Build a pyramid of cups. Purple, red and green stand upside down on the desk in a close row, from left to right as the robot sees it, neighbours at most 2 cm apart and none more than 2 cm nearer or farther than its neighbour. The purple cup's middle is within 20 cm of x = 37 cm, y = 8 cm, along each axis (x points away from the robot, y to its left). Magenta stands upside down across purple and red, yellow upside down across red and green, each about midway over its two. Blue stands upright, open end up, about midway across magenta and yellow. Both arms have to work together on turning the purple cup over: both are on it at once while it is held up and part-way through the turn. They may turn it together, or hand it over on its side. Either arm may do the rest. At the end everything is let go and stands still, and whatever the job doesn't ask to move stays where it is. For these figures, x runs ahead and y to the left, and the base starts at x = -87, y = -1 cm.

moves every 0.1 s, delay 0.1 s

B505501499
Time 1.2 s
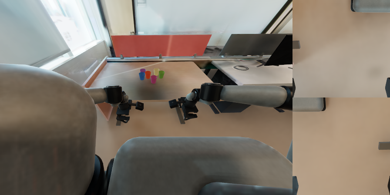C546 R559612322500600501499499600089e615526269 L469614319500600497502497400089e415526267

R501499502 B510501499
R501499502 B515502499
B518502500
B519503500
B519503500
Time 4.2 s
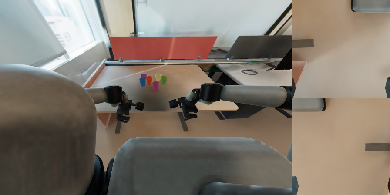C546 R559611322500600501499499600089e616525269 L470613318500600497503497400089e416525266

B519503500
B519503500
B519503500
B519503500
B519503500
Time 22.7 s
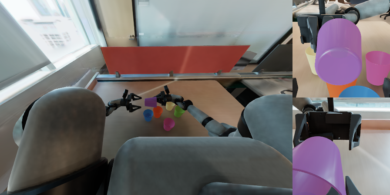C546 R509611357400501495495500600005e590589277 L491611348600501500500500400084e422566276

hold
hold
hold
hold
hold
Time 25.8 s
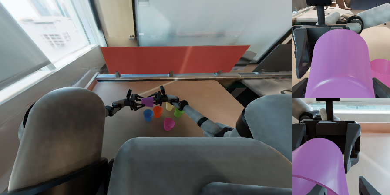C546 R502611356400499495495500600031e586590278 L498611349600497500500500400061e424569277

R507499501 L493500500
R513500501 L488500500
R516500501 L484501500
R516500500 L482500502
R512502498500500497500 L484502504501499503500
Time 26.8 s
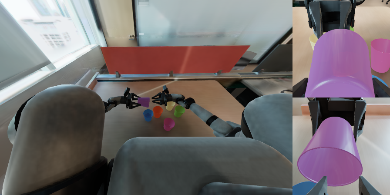C546 R510613355402517496496500600031e595584276 L490614352599517500500499400061e422562278

R506508491501501480500 L494506514501500520500
R506508491501500481500 L494505515501500519500
R507508492501501481500 L495505513501500519500
R507507493501501480500 L495506513501500520500
R506507492501500480500 L496505513501500520500
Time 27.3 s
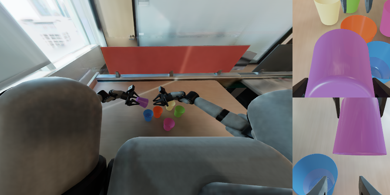C546 R513617351413549498498500600031e604574277 L487619358586550499500499400061e421552282

R507506493502501481500 L496504515501500519500
R506506493502501481500 L498504515501500519500
R507506493501501481500 L498504514501500519500
R506505493501501481500 L499504514501501519500
R506504494502500481500 L498504514501501519500
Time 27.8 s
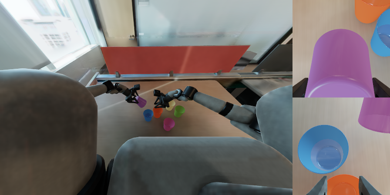C546 R516622347435576499499500600031e605565281 L484623364563578499501499400061e425545287

R505504493502500481500 L498505514501501519500
R503503493502500482500 L496506514501500519500
R502502493502500482500 L495506514501500520500
R503503494502500482500 L497505513500500519500
R502503494501500482500 L498505513500500519500
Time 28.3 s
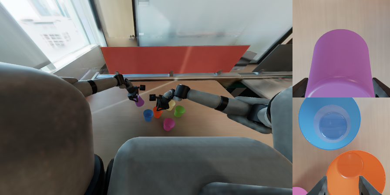C546 R520625343464593502501498600031e601558288 L482626370532595500500500400061e432541295

R503504494501500481500 L497505513500500519500
R504505495501500483500 L498509511500501517500
R502504496501500486500 L499510509500501513500
R503504498501500489500 L499510506499500509500
R501504498501500494500 L499510503499499505500
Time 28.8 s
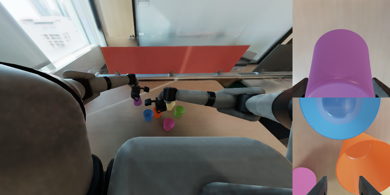C546 R522628339492600503500497600031e592554296 L480631375504600500499500400061e443541302

R501504499501500497500 L499509501
R503505499500500497500 L499508500
R503506498 L497508499
R502504500 L498507500500500501500
R502503499500500498500 L499507501
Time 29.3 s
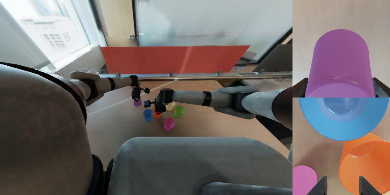C546 R522630339497600504500496600031e590553298 L480634376501600500500500400061e446543303

R502504498 L500507501
R501504499500500498500 L499507500
R501503500 L499504501
R502503499
R502502499
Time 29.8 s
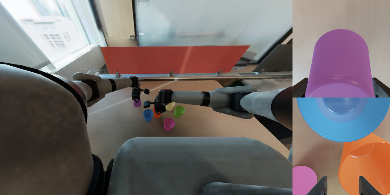C546 R522631339498600504500496600031e589553298 L479636376500600500500500400061e447544304

R502502499
R502502499
R502502499
hold
hold
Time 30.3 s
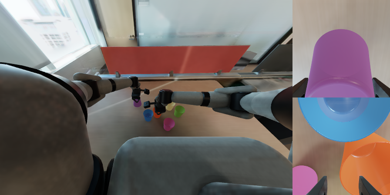C546 R522631339499600503500497600031e589554298 L479636376500600500500500400061e447544304

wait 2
R501505500 L501504500501500501500
R501510501 L502507499
R501514501 L503508498
R498516499 L501509498501499501500
R498516499 L499506499
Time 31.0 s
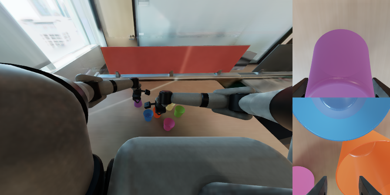C546 R524635340500600504501496600031e588555298 L481638376500600502499502400061e448546304

R497517499 L499505498
R498516499500499500495 L499503499
R497516499500499500495 L498502499
R497509499500499501491 L498501499500499500524
R497504499500499501491 L498501500500500500524
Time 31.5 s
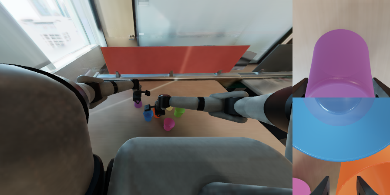C546 R524642340501600504501496600025e587559298 L481640376500600502500502400065e448547304

R498500500500500501491 L499501499499500500515
R498500500500500501491
R498500500500500501493
R498500499500500501495
R499500500500500501495
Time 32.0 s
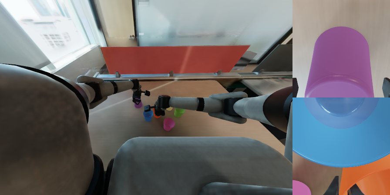C546 R523643339500600504501496600007e587560297 L480640376499600502500502400083e448547304

R499500501500500500495
hold
hold
hold
R501488500500500500506 L500490500
R500477500 L500479500
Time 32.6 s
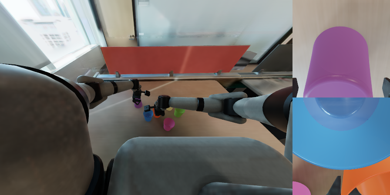C546 R523642339500600504500496600004e587559297 L480640376499600502500502400083e448546304

R500458501 L501471498501500496500
R503448501 L502467497501499493500
R502454503501500505500 L501478493500498488500
R502466504501500510500 L502487491500499483500
R505483499500501514500 L503490491501499481500
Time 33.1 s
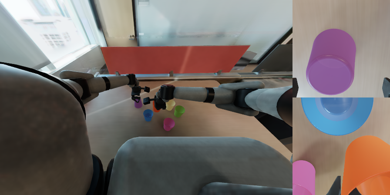C546 R521622341494600506499494600004e592550297 L483628373513599501499501400083e440541300

R504493495499501517500 L503495487500499482500
R503497496499501519500e529509473 L505494487500499482500
R504497496498501519500e526506473 L506492489500499481500
R504495498499501518500 L505492489500499481500
R503494498500500518500 L504493488500499481500
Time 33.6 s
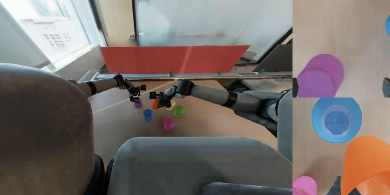C546 R521615341462592505502495600005e605553286 L486625367545590501500501400083e429543292

R501496495499500519500 L506493488500500481500
R502496496498501519500 L506493488500499481500
R502495497499501518500 L506493488500499481500
R501494497499500518500e511495484 L506492488500499481500
R500494497499500519500e509494487 L506492489500499481500
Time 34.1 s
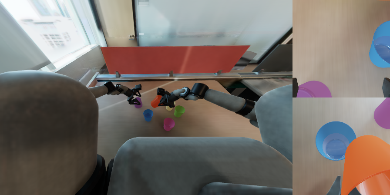C546 R520610340433574505503496600005e613556275 L489621361572569500500501400083e423547285

R504496500499501518500 L506492488499500481500
R503498499499501518500 L506492487499500482500
R501499499499501519500 L505493488499499482500
R499504499499501519500 L503493489499499481500
R498508498499500519500 L504493489499499481500
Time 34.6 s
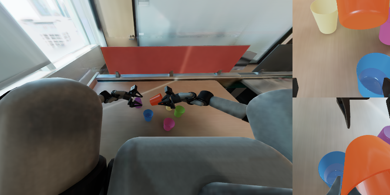C546 R520607340411546506504496600005e616558269 L493616355591542500499501400083e421554280

R495509497498500519500 L505494488499499481500
R493507497499500520500 L506493488499500481500
R495504499499500512500 L503496494499500489500
R497504499499500510500 L505497495500500491500
R496500500500499511500 L505493496500499490500
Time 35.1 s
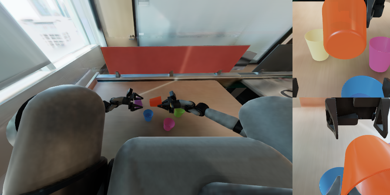C546 R519610339402520505505499600005e612570265 L494614349599516499499499400083e421563277

R497503501500500511500 L505493497500499490500
R497504498499500508500 L504498496499500493500
R498501500500500506500 L505496500500500495500
R499500501500500505500 L505496502501499497500
R499500501500500504500 L505496501501499497500
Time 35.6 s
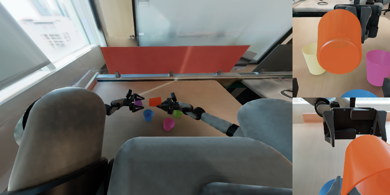C546 R517611340400506505505499600005e609577264 L496612347600505499499500400083e422566276

R499501499500500504500 L505497501500499497500
R499500500500500504500 L505497501500499497500
L504496502
L502496503
L501496503
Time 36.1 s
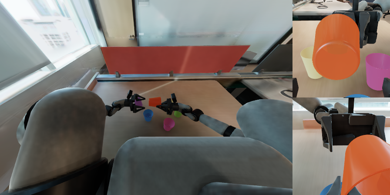C546 R517611339400501505505500600005e607579264 L498612347600502499499500400083e423568276

L501496503
L501497503
L501498502
L501498502
L501498501
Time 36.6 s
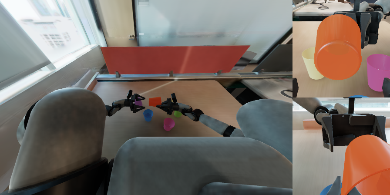C546 R517611340400501505505500600005e607579264 L498612347600502500500500400083e423568276

hold
hold
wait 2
R495501500 L504498501500500499500
R490501500 L509495503500500497500
R487501500 L514495502
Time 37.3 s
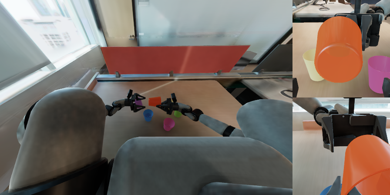C546 R516610340400500505505499600005e606580264 L499611348600500500500500400083e423568276

R485502499 L515497500
R485503497 L513501498499501501495
R486501498 L513503498499501501495
R491501499 L509503497499501501491
R495501499 L505502497499502500491
